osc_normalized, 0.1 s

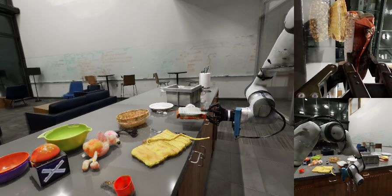R 619 -46 88, 65 76 1, 0 -1 100, 27. Camera -17 562 377, 90 -37 -21, -39 -92 -6

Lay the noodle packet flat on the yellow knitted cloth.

[-0.001, 0.002, 0.000, 0.000, 0.000, 0.000, 1.00]
